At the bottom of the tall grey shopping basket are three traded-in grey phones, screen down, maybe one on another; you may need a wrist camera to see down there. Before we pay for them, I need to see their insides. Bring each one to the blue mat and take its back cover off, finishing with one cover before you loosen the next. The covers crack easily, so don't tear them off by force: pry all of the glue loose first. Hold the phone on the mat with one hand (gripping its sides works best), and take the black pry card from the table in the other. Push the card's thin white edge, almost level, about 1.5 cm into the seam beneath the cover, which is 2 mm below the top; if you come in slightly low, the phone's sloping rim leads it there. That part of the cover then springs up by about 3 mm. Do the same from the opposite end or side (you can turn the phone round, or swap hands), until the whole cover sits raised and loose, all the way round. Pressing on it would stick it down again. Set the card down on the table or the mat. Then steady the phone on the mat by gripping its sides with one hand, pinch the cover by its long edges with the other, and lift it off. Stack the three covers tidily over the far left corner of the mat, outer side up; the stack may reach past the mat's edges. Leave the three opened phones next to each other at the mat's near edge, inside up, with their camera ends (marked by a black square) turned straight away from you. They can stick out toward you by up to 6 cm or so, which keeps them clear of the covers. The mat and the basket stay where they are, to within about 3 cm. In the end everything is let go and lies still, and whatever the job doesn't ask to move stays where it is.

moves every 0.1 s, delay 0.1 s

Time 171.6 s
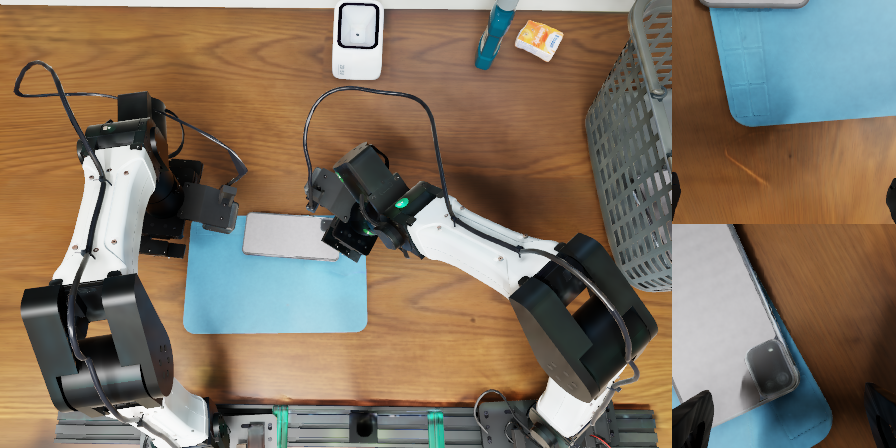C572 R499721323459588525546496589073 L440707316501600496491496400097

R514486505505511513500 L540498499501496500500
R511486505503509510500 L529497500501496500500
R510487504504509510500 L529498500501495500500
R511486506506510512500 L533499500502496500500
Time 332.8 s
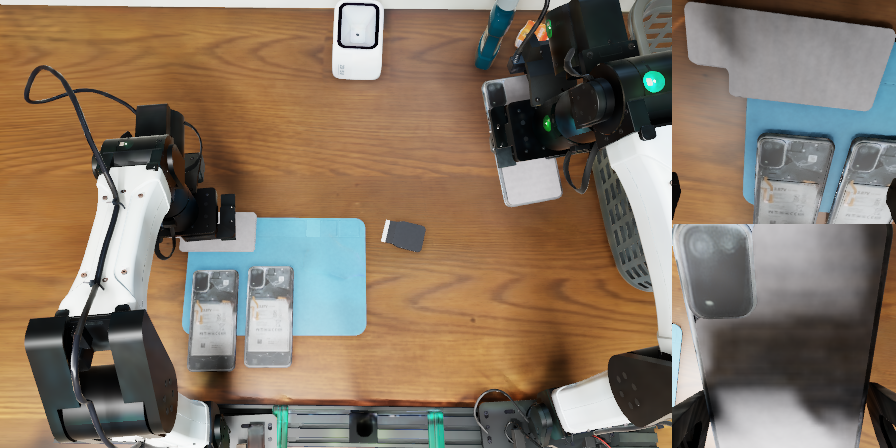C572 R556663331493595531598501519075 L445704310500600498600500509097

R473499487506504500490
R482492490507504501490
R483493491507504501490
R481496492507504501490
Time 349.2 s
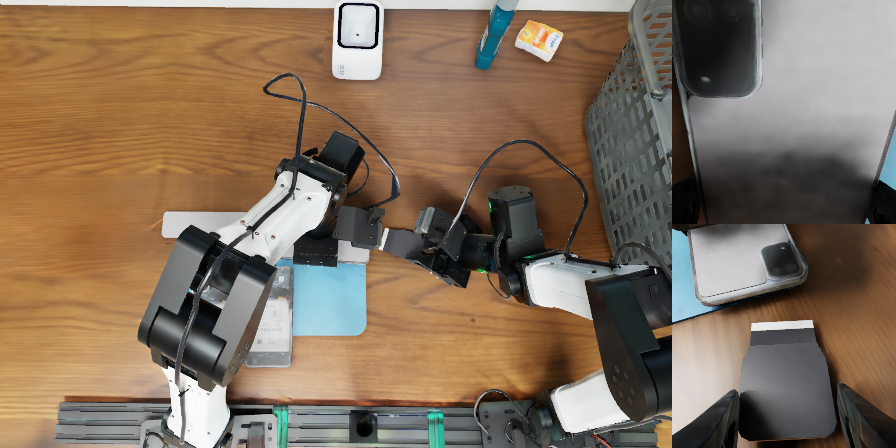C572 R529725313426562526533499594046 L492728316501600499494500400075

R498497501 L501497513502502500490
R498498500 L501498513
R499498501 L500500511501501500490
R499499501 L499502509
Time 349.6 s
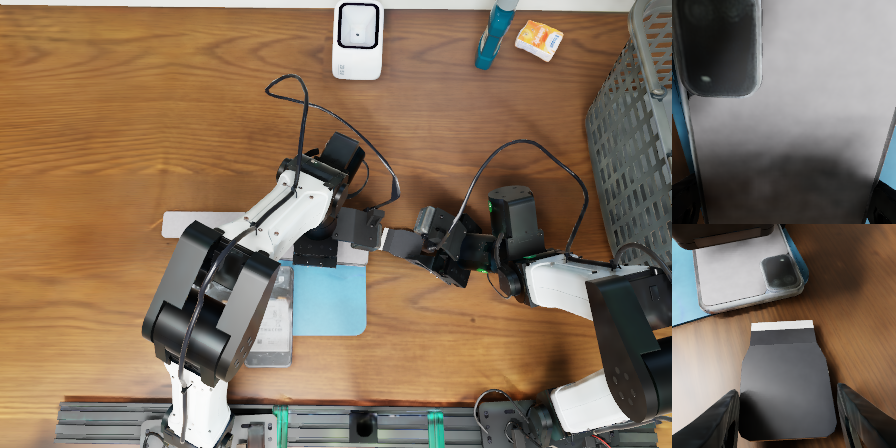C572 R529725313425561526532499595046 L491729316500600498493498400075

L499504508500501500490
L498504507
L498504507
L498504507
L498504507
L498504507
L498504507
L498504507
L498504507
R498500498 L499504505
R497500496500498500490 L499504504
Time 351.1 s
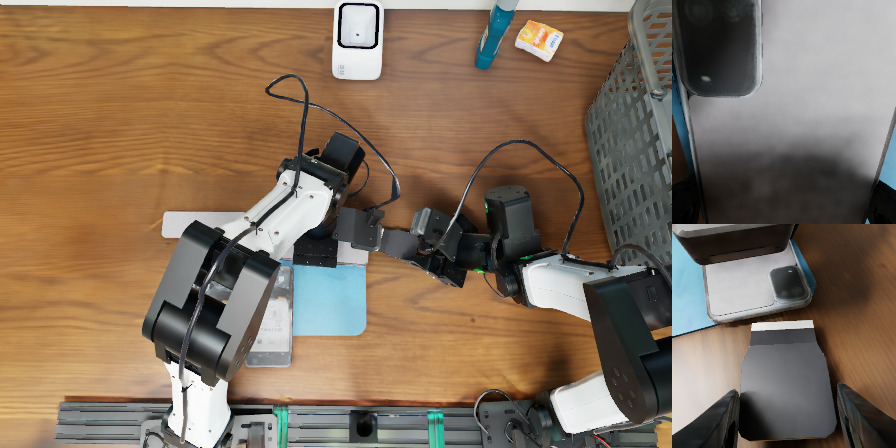C572 R527724312424560525530498595046 L491729316500600498493498400075

R499504489 L498504502
R501505491 L498504502
R502506491 L498504502
R502505491 L498504502
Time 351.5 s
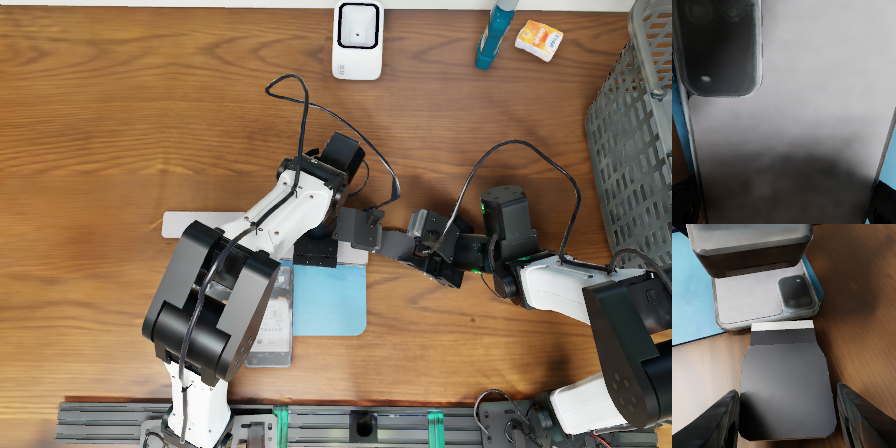C572 R526723312423560524528497596046 L491729316500600498493498400075

R502506491 L498504502
R502505492 L498504502
R502505493 L498504502
R502503496 L498504502
R502502498 L498504502
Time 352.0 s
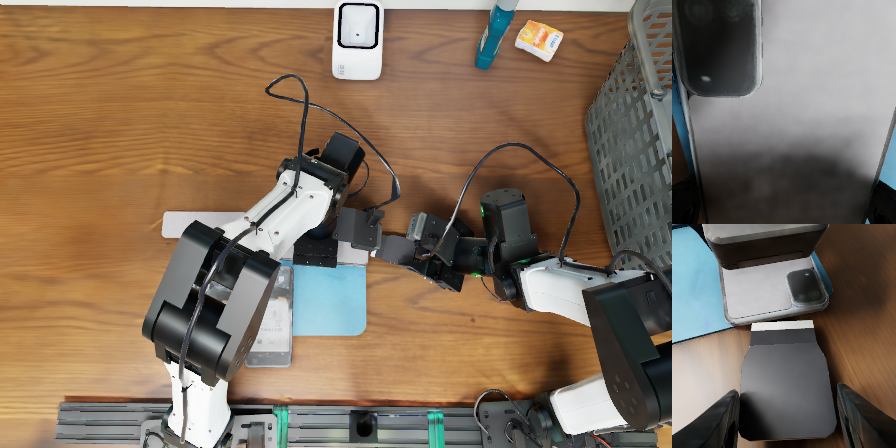C572 R526724310424560523528499596046 L491729316500600498493498400075

R501502499 L498504502
L498504502
L498504502
L498504502
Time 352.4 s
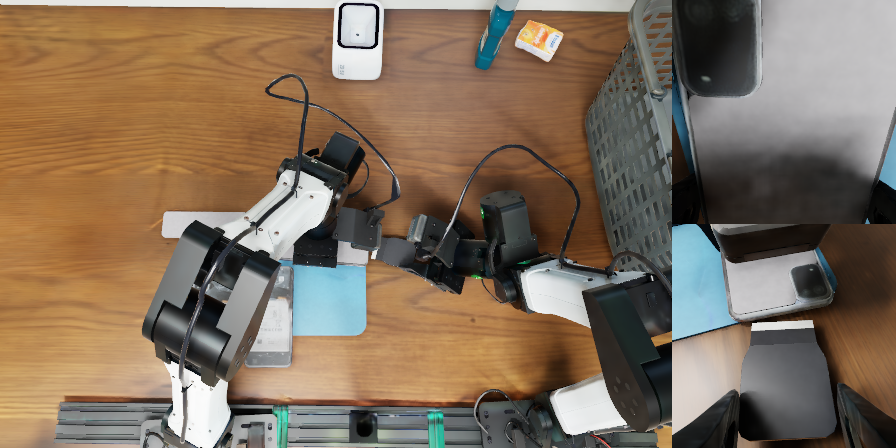C572 R526724309424561523528500596046 L491729316500600498493498400075

L498504502
R498500499501499500490 L499504501
R495500497500498500490 L500504500
R493500495500497500490 L500504500
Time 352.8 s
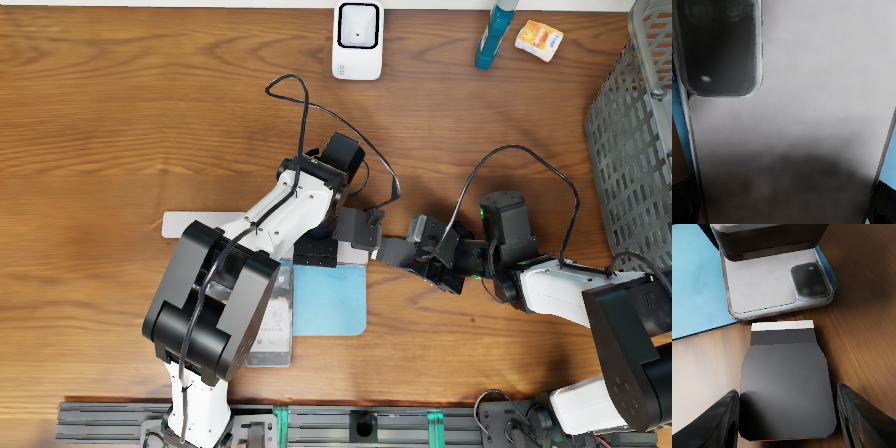C572 R526725309424561522528499596046 L491729316500600498493498400075

R493500495500497500490 L500504500
R494500497 L500504500
R495500497500498500490 L500504500
R494500498501497501490 L500504500
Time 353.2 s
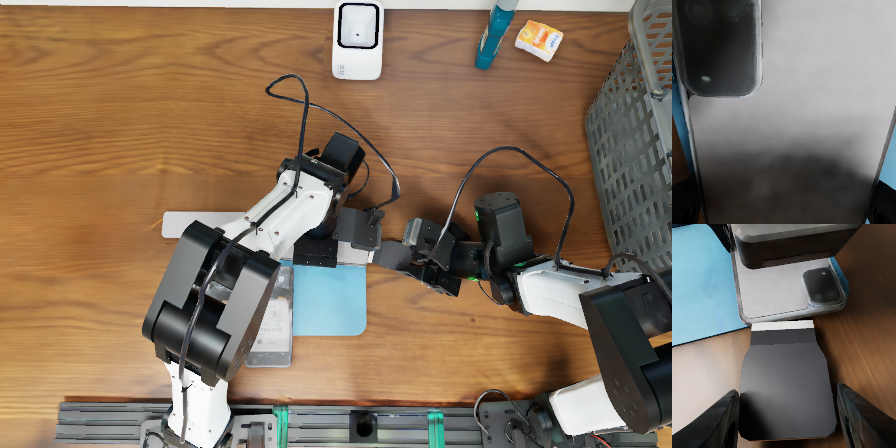C572 R524725308424561521526499597046 L491729316500600498493498400075

R493499498501496501490 L500504500
R492498499501496501490 L500504500
R490497500501495501490 L500504500
R490497500501495501490 L500504500
R489497501501495501490 L500504500
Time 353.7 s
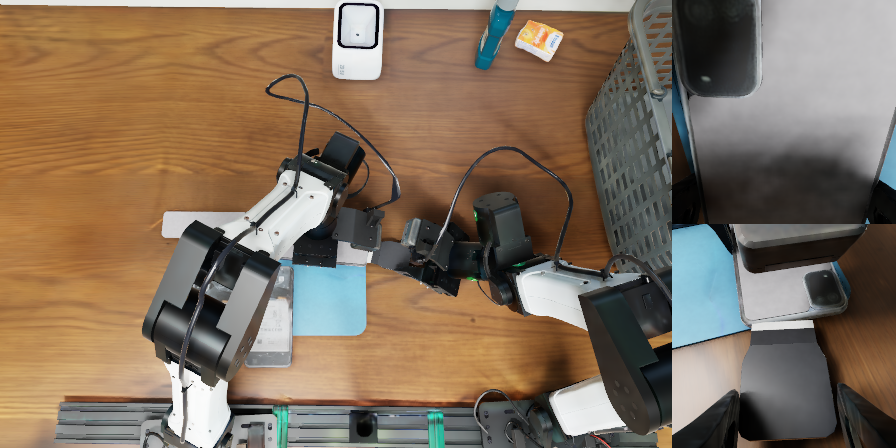C572 R524724308424561521526499597046 L491729316500600499492499400075

R488499502501494501490 L501504499
R486500503501493501490 L502504499
R486501505500492501490 L503504499
R485502506500491501490 L504505499
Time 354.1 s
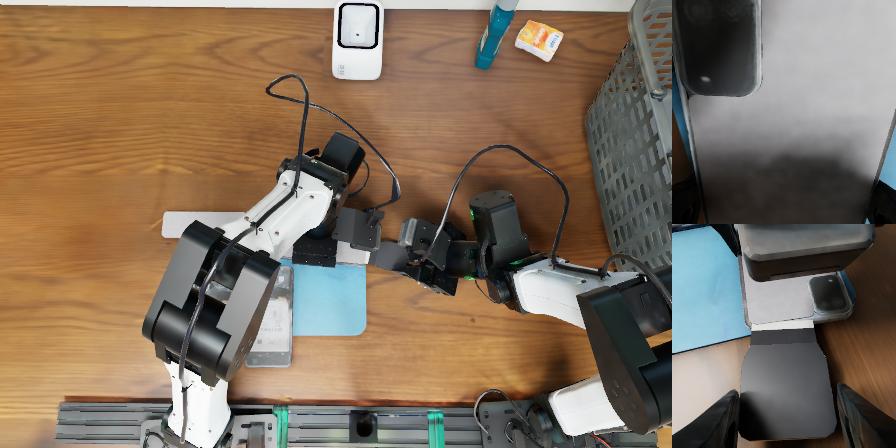C572 R523724308424562519524499597046 L491729316499600499492499400075

R484501506501491501490 L505505498
R483501506502491501490 L507505497498498498490
R482501507502491501490 L508505497498498498490
R480500508502490501490 L508505497497499498490
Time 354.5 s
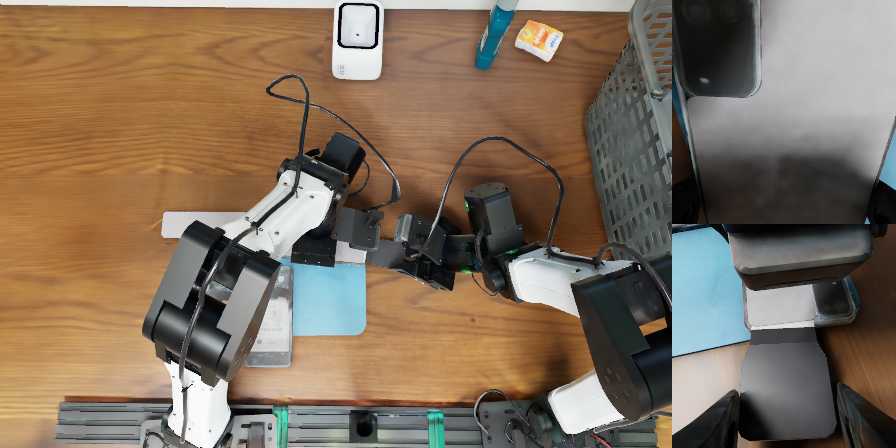C572 R522725309423562515520501598046 L490729317497600500491500400075

R483500506502492501490 L508505497497499498490
R494500502501496501490 L507505497498499498490
R501500499501499502490 L505504497498499498490
R503500498501501502490 L503503497497499498490
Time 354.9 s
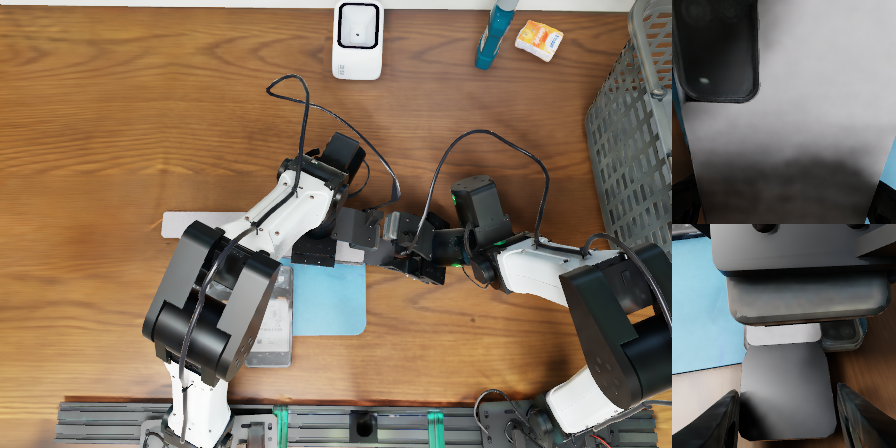C572 R517725310422562512514500599046 L490729317497600500491500400075

R503500498 L503503497497499498490
R502500498 L504503497498499498490
R502500499 L504503498498499498490
L504503497498499498490
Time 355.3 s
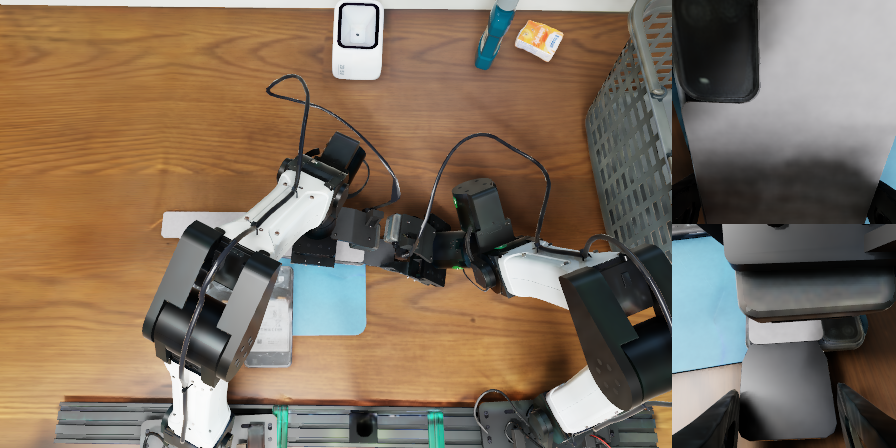C572 R518725310422561513515498599046 L490729317497600500491500400075

L504504497498499498490
L504504497497499498490
L504503497497499498490
L504503497498499498490
L504503498498499498490
L504503497497499498490
L504503497498499498490
L504503498498499498490
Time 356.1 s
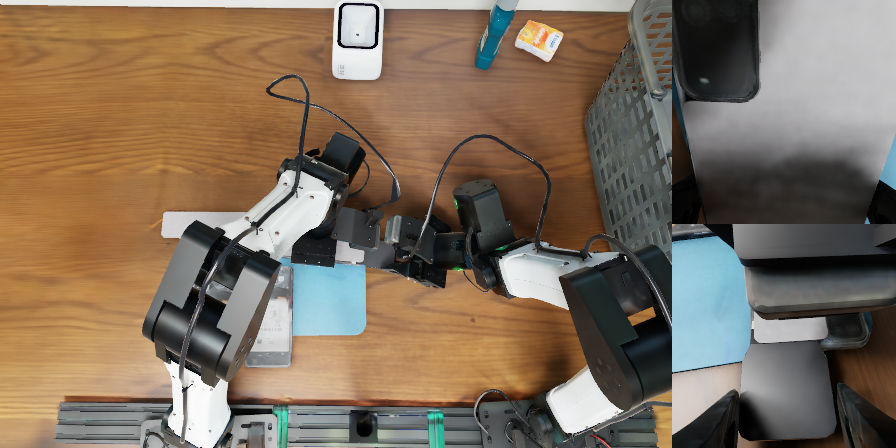C572 R518725309422561512514499599046 L490729317497600500491500400075

R506500500 L502503498497499498490
R513500498500501500490 L501503499498499498490
R518499499500503500490 L501503499498499498490
R520498500501505500490 L501503499498499498490
R521497506502508500490 L501503499498499498490
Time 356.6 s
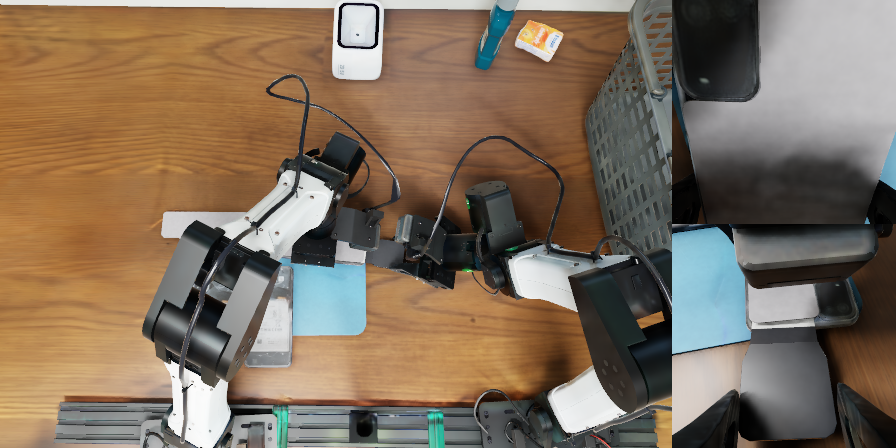C572 R522725309422561514518500598046 L490729317497600500491500400075

R521496509502511500490 L501503499498499498490
R520494515503513500490 L501503499497499498490
R520495517501515500490 L501504499497499498490
R514498513500511499490 L504492503501499496490
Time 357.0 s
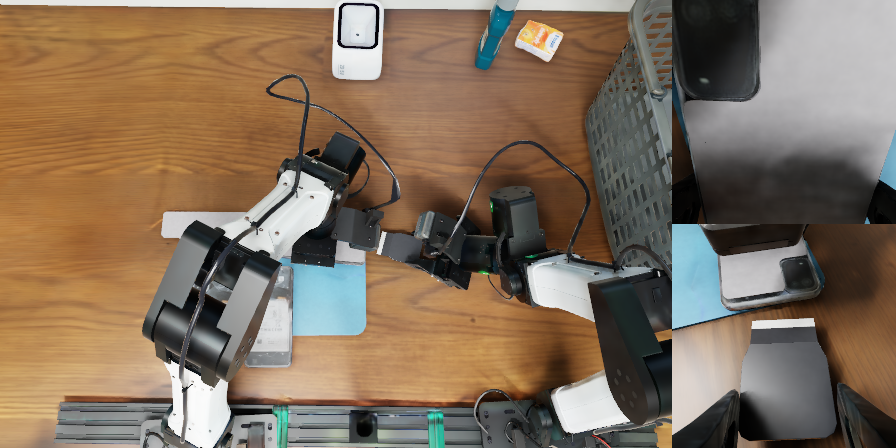C572 R528724311423560523527498596046 L490729317497600500491500400075

R508501508499507499490 L506481506504499494490
R503501504500504498490 L512471508507495493490
R502501504500503498490 L518462510509491491490
R502501504500503498490 L517458512510484490490
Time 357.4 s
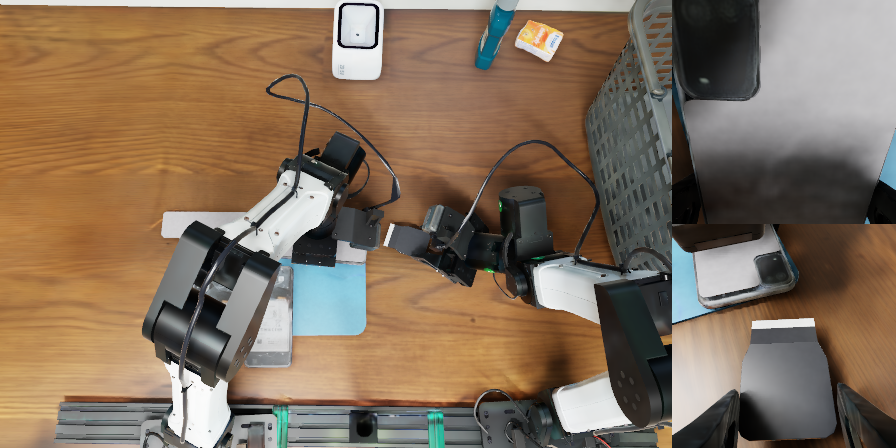C572 R531723314425559529534498594046 L491728317498600501494501400075

R501500504 L516459513510479490490
R501499503 L511466513508460489490
R500499503 L509471512505444489490
R500499502 L508474510503431488490
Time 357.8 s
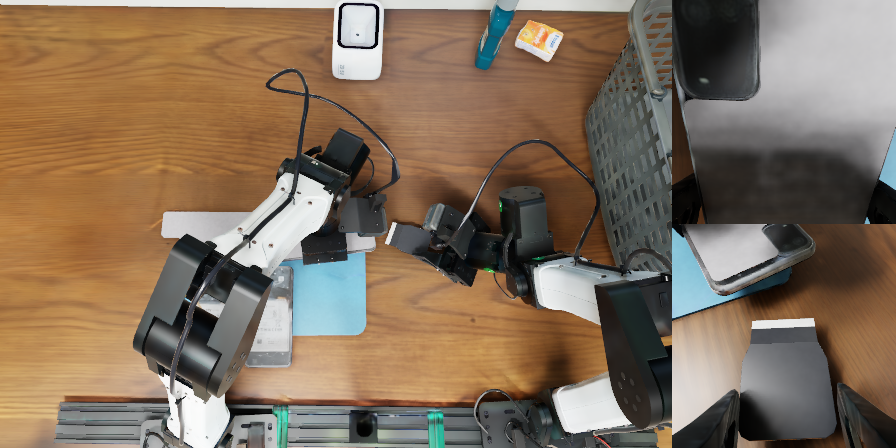C572 R532724314426560530537498593046 L493724317501600505519505402075

L508475510503424487490
L508475511503421487490
L507475510502419487490
L507475510502418487490
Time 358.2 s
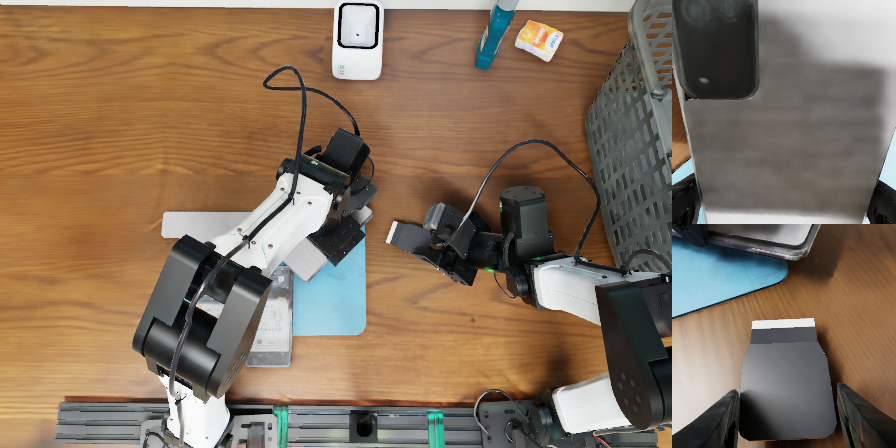C572 R532724315427561531537498593046 L493723317502600505573502432075

L507475510502418487490
L507475511502418487490
L506475511502418488490
L506475511502418488490
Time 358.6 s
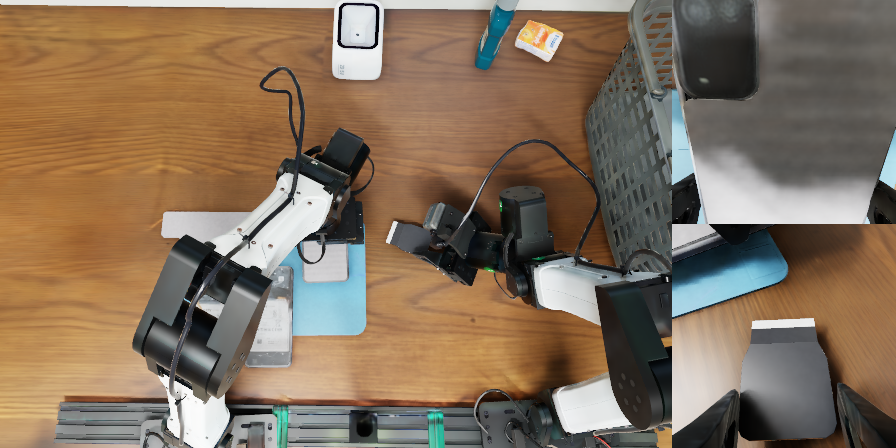C572 R532724315427561531537498593046 L494723317502600505599497514075

L506475511503417488490
L506475512503417488490
L505475511502417488490
L504482509502433491490
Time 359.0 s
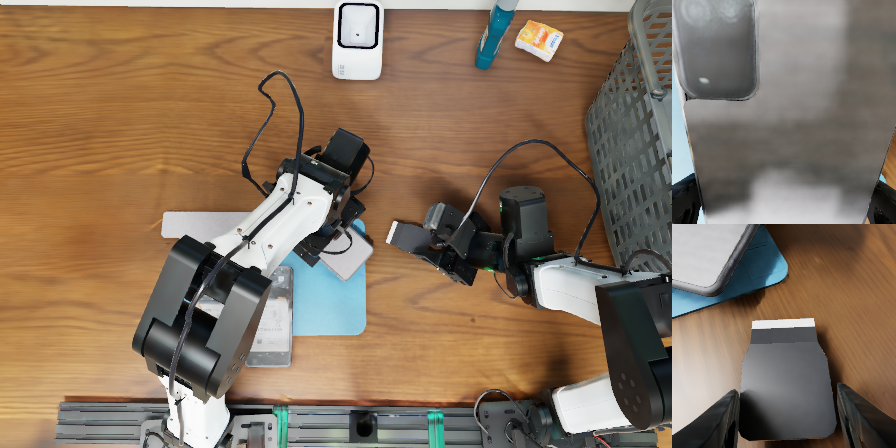C572 R532724315427561531537498593046 L494723317502600506558494581075

L504488508501449494490
L502497505499469497490
L501503504498482499490
L501505504498491500490
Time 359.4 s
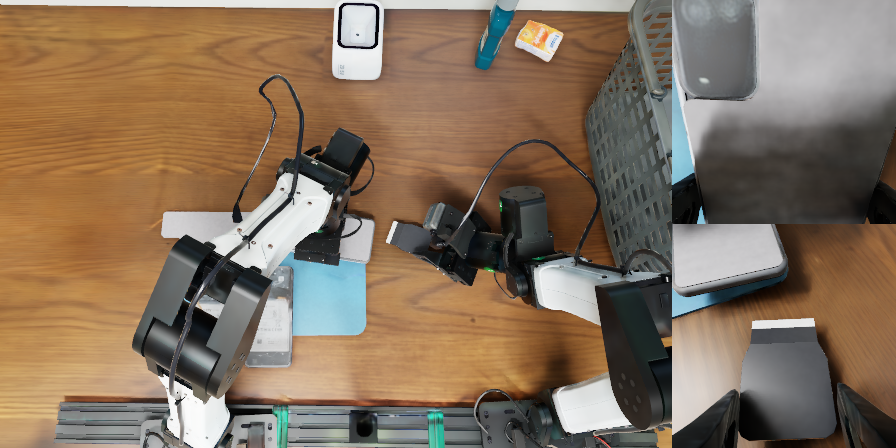C572 R532724315427561531537498593046 L494724317502600505513495599075

R496501501500498500490 L501506504499496501490
R493502501499496500490 L502503505500498500490
R491504501499495500490 L502502504500500500490
R492507498498496500490 L502500505
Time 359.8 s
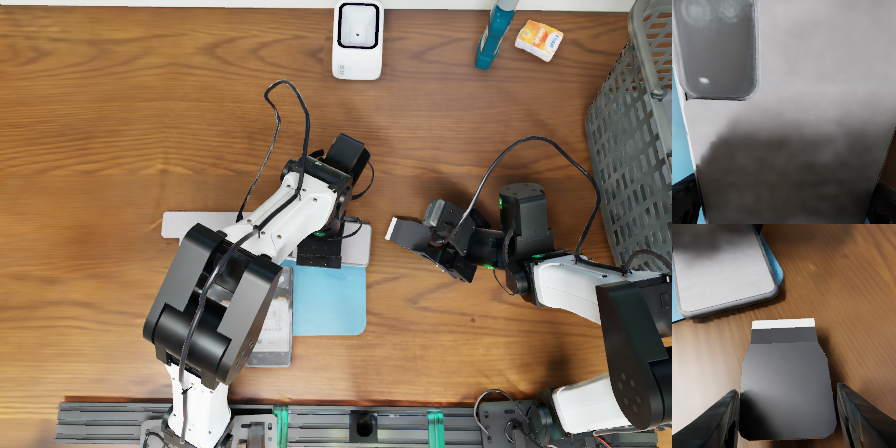C572 R532723316427560531537497593046 L493728315500600500508500600075

R491509494496495500490 L501500504500500500490
R490508495496494500490 L501501503
R488507496497494500490 L501503503499500501490
R488507495497493500490 L500504501
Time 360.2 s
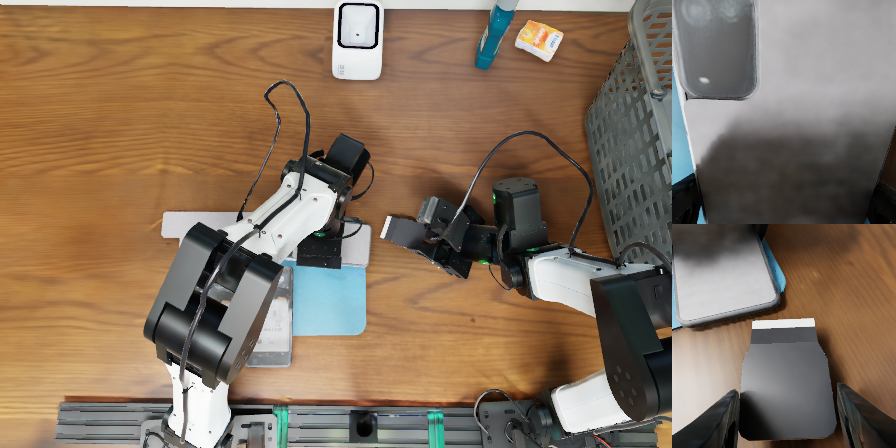C572 R529723317426560529534497594046 L493728315499600500507500600075

R490508493497494500490 L500505502
R493507494497495500490 L500504502
R495507493497496501490 L500504501
R496507494497497501490 L500504501
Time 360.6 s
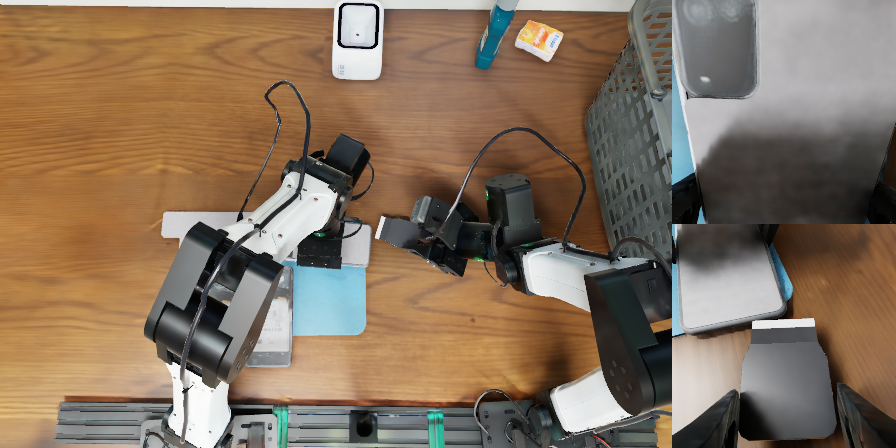C572 R528723317425561527531497595046 L493729315499600500507500600075

R496507493497497501490 L500504501
R496507494497497500490 L500504501
R497505495 L500504501
R498502497 L500503501
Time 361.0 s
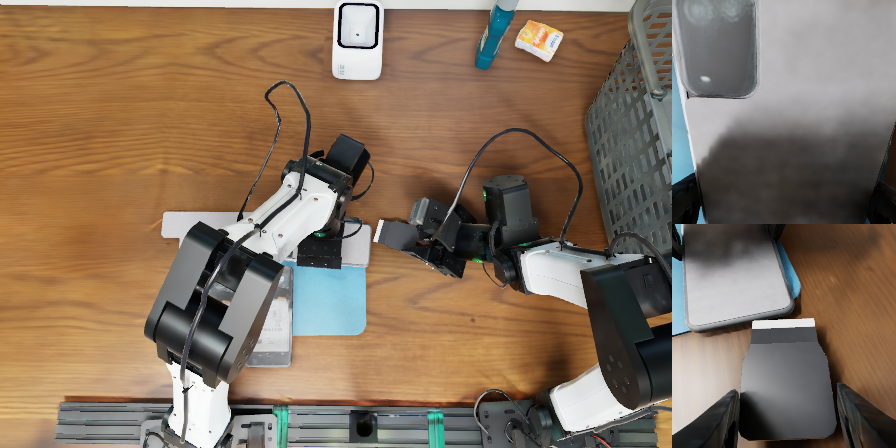C572 R527724316425561525530498595046 L493729315499600500507500600075

R499501498 L500504501
L500503501
L500503501
L500503501
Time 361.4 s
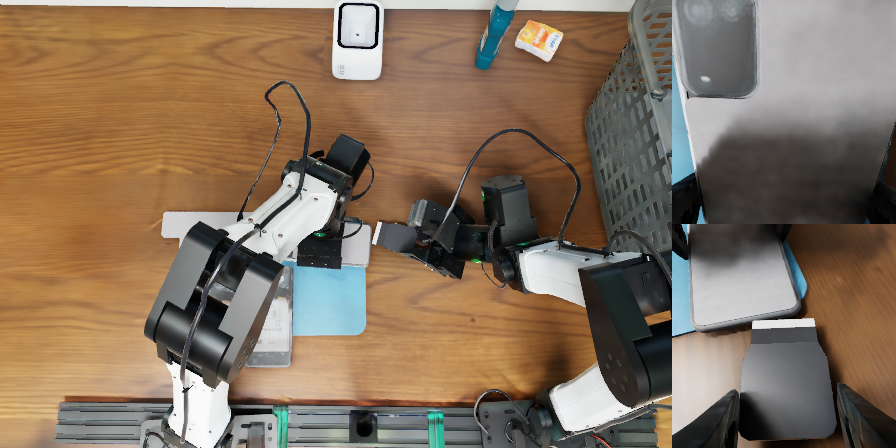C572 R526724315424561523528499596046 L493729315499600500507500600075

L500503501
L500504501
R501500497 L500504501
R501501494500501500490 L500503501
R502501493 L500503501
R503502490 L500503501
R504501488499502500490 L500503501
R503500488 L500503501
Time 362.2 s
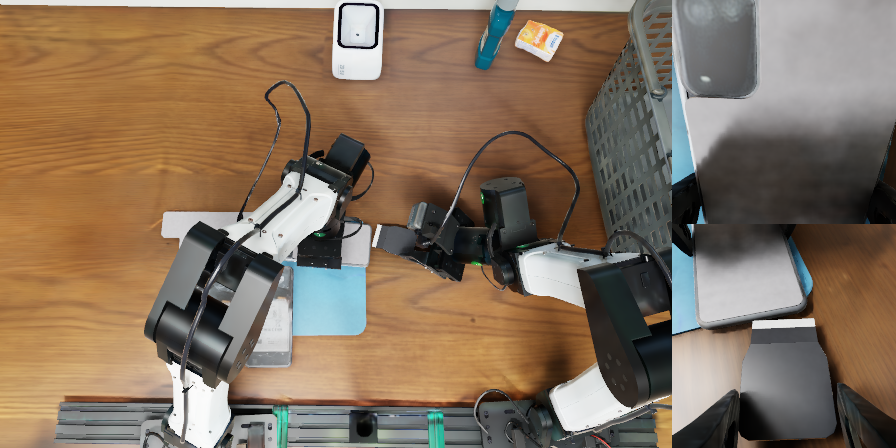C572 R526725315424561522528499596046 L493729315499600500507500600075

R502498492 L500503501
R502496496 L500503501
R503497497 L500504501
R502497497 L500503501
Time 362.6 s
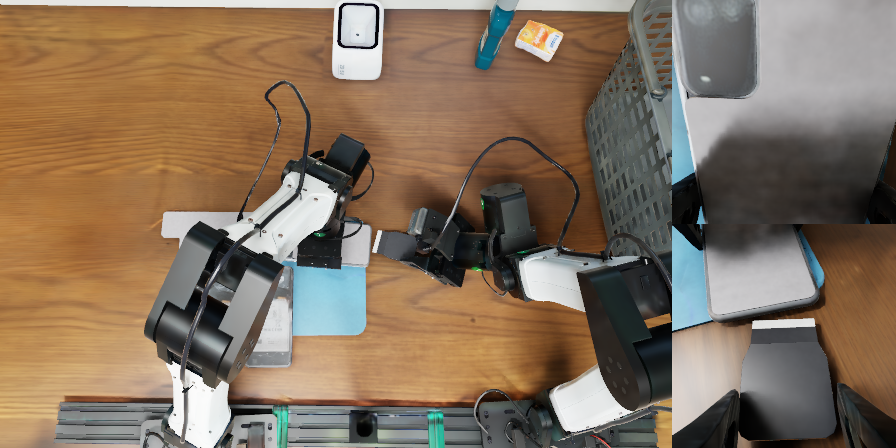C572 R527726312424561522528500596046 L493729315499600500507500600075

R503497497 L500504501
R503497497 L500503501
R502498498 L500503501
R502499500 L500503501
L500503501
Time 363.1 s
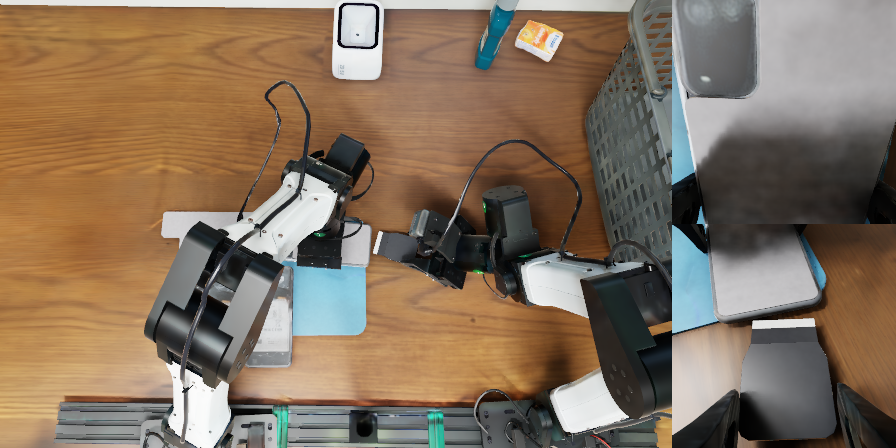C572 R527725311424561523528500596046 L493729315499600500507500600075

L500503501
L500503501
L500504501
L500503501
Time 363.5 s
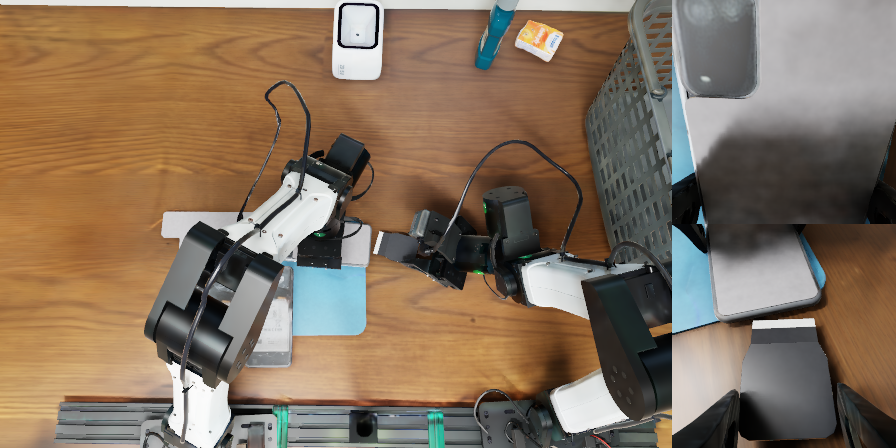C572 R527725311424561523529500596046 L493729315499600500507500600075

L500503501
R498500498 L500503501
R495500496500499500490 L500503501
R493500495500497500490 L500503501
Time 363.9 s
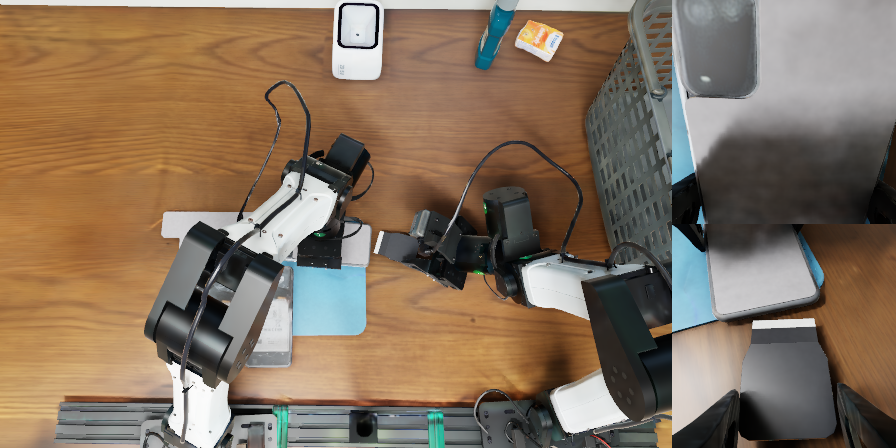C572 R527725311424561523529500596046 L493729315499600500507500600075

R491501494500496500490 L500503501
R492500495500497500490 L500504501
R493500495500497500490 L500503501
R494500496 L500504501
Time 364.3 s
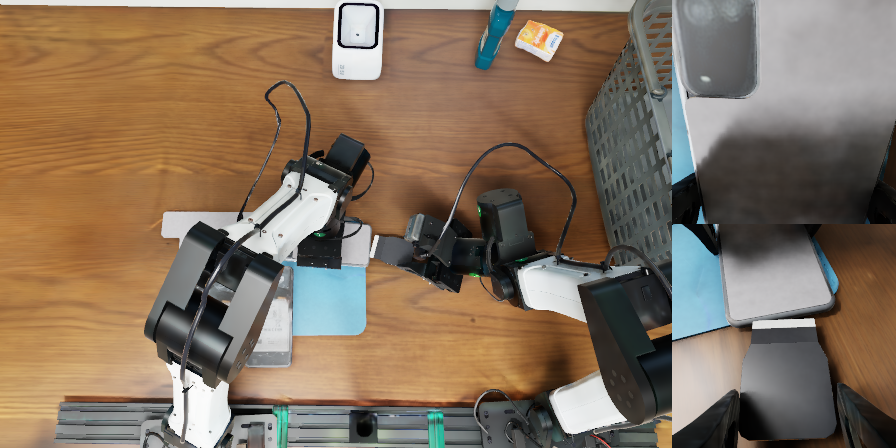C572 R525725310424561522527500596046 L493729315499600500507500600075

R493499495500497500490 L500503501
R492499495500496500490 L500503501
R491498494500496501490 L500503501
R490498494500495501490 L500503501
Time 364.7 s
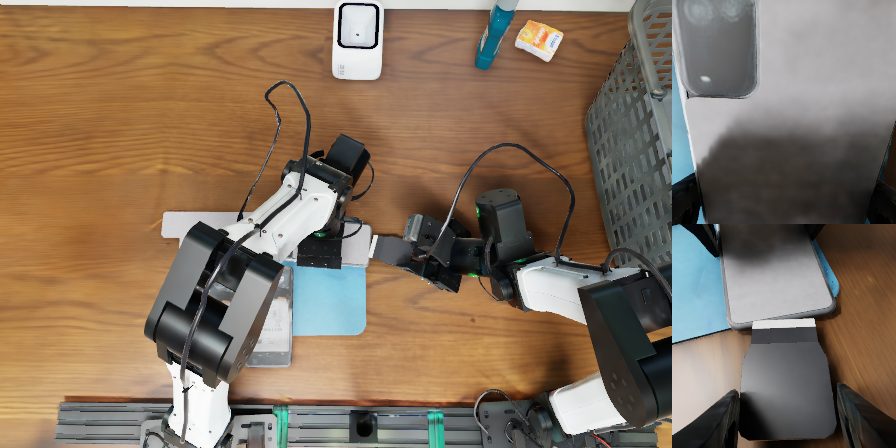C572 R525725310424561522527498596046 L493729315499600500507500600075

R490499493500495501490 L500503501
R488499495499494501490 L501504501
R486501496499493501490 L502504501
R484501498499491501490 L502504501
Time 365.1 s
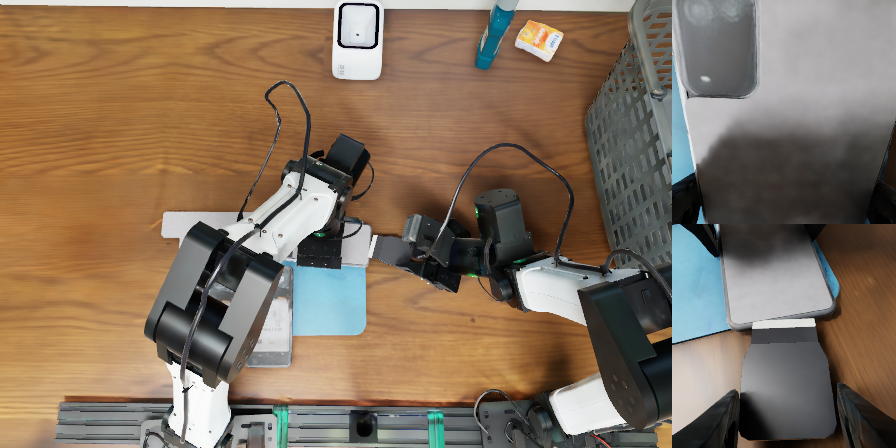C572 R525725310425562522527498596046 L493729315499600500507500600075

R482502500498490501490 L503505501
R480502502499489502490 L504505501
R480502503500489502490 L505505500
R480502503500489502490 L506505500
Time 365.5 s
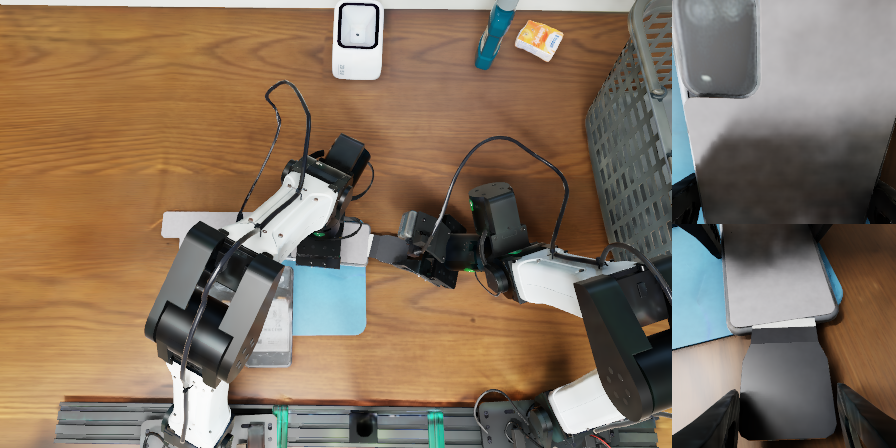C572 R523725311424562518524500597046 L493729316498600500508500600075

R480501504501489501490 L506505500
R485501502501491501490 L506505500
R493502499500495501490 L504504500
R498502496500498502490 L503504500
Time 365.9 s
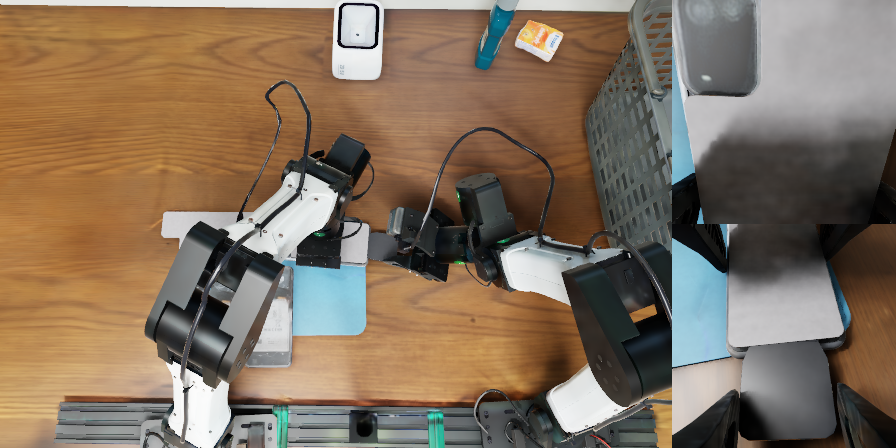C572 R519725312423562514517499598046 L493729316498600500508500600075

R500502493499499502490 L501503500
R501503492 L501503500
R500502493 L501503500
R500502495 L501503500
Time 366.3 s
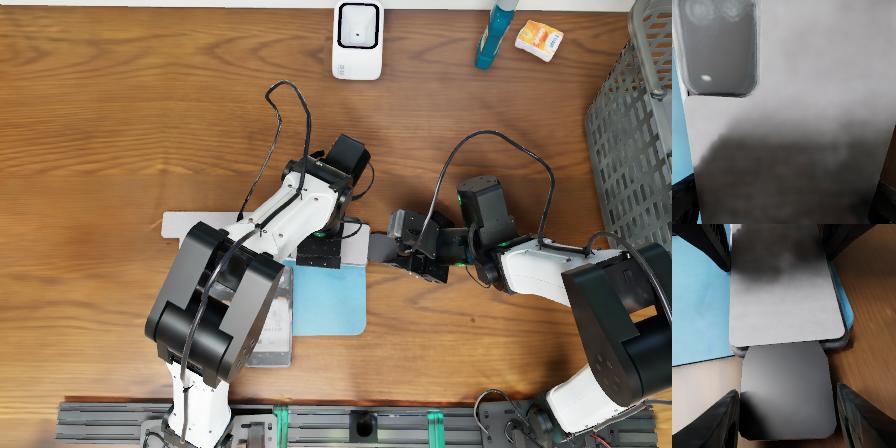C572 R519725311422562514517498599046 L493729316498600500507500600075

R500502496 L501503500
R500502496 L502503500
R500502496 L501503500
R499501496 L501503500
R499501497 L501503500
R500501498 L501503500
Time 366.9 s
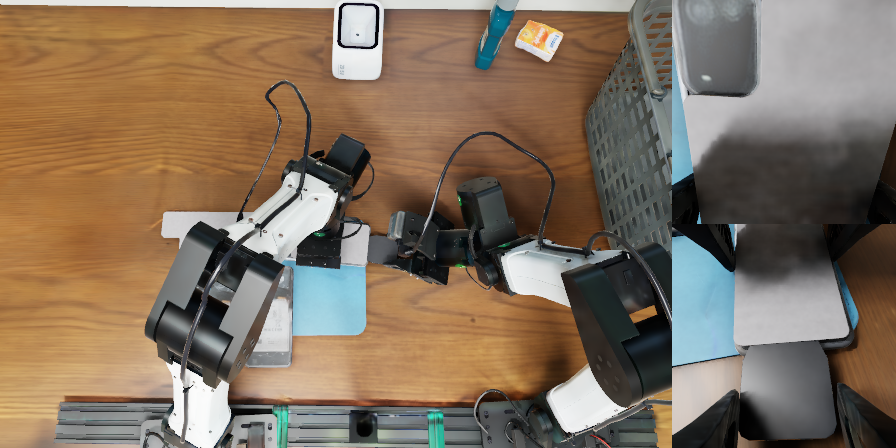C572 R519725311422561514516499599046 L493729316498600500507500600075

L502503500
L501503500
L501503500
L501503500
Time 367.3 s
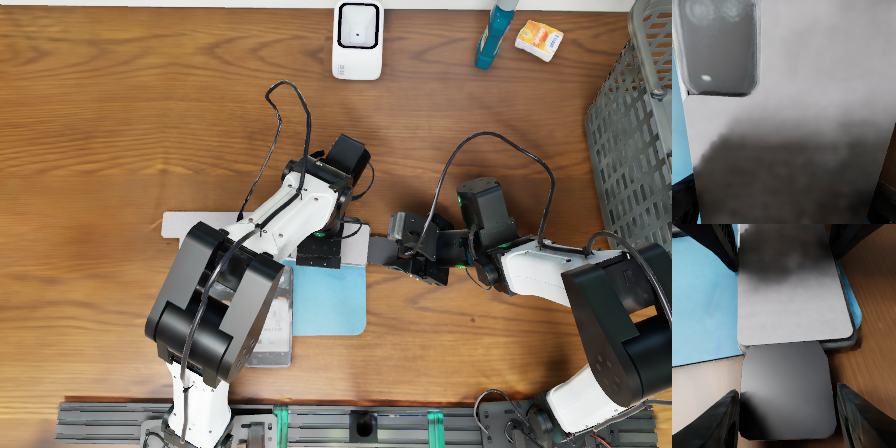C572 R519725310422561513516500599046 L493729316498600500507500600075

L501503500
R507501499 L501503500
R514500499 L502503500
R519499499 L501503500
R522498500 L501503500
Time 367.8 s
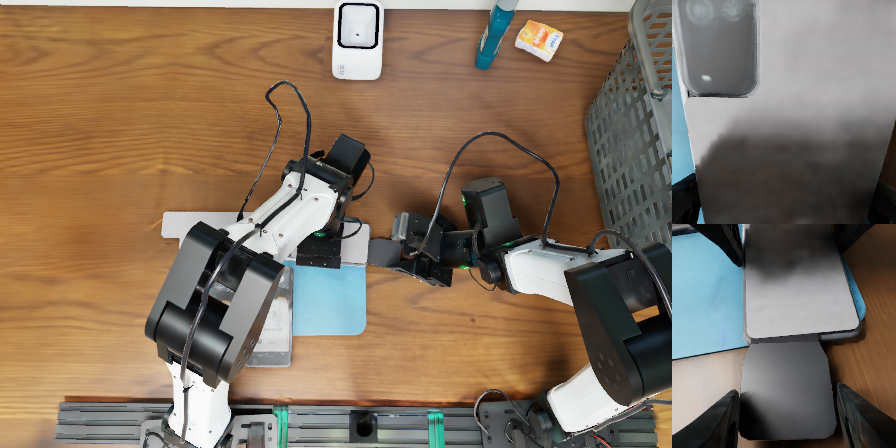C572 R520725309421561511515502599046 L493729316498600500507500600075

R522497507503502500490 L501503500
R521495513503502501490 L501503500
R513494513503501501490 L501503500
R509494516504500502490 L501503500
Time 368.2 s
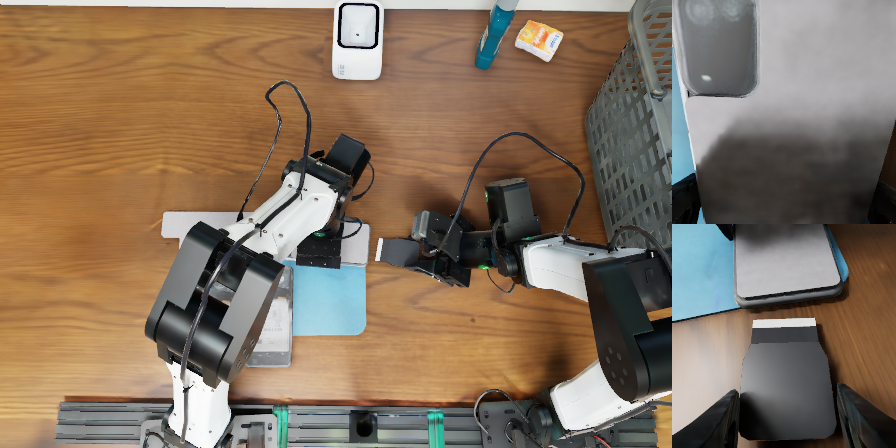C572 R528726310422561512518505598046 L493729316498600500507500600075

R507494519504500503490 L501503500
R507497516503500503490 L501503500
R504501511 L501503500
R502503508 L502503500
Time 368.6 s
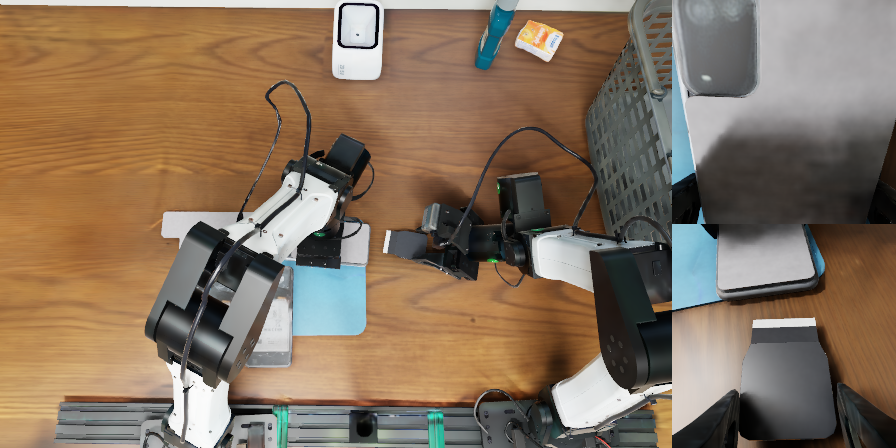C572 R531725313421559513519504598046 L493729316498600500507500600075

R501504508 L501503500
R501504509 L501503500
R501505508 L501503500
R502506507 L501503500
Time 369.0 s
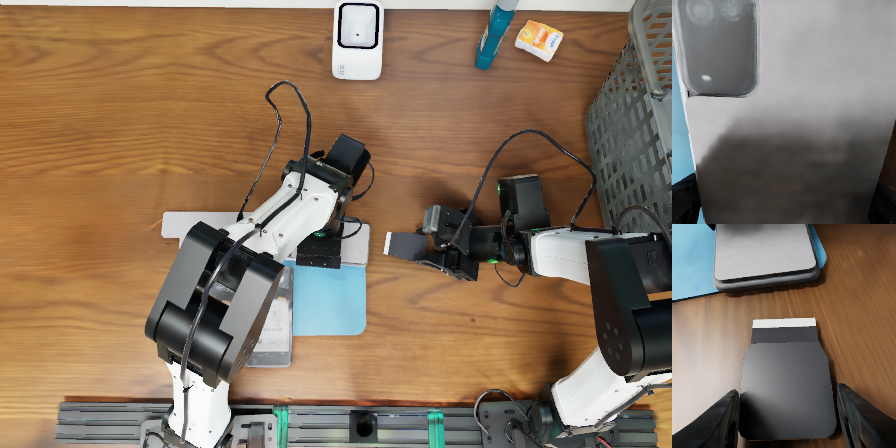C572 R531728313420559513518504598046 L493729316498600500507500600075

R502504506 L501503500
R502503506 L501503500
R502503505 L501503500
R502503505 L501503500
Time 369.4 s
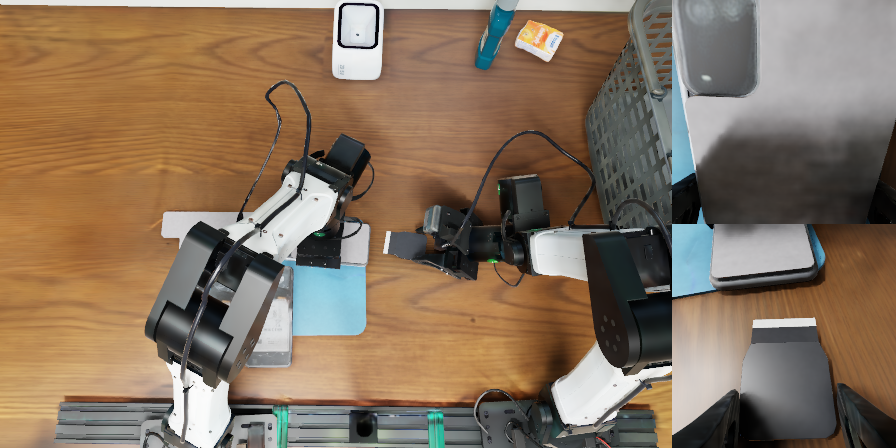C572 R531728313419558513517503598046 L493729316498600500507500600075

R502503506 L501503500
R502503505 L501503500
R502502505 L501503500
R503502504 L501503500
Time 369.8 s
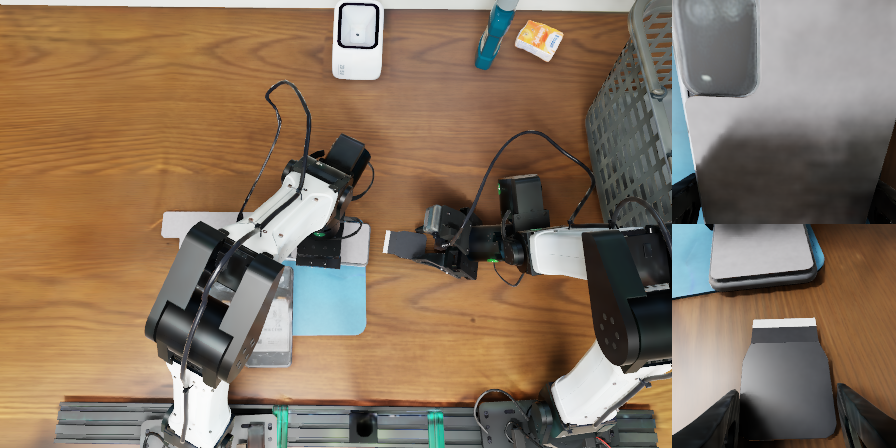C572 R531728314419557513517502599046 L493729316498600500507500600075

R503502504 L501503500
R502502503 L501503500
R502502502 L501503500
R502502501 L501503500
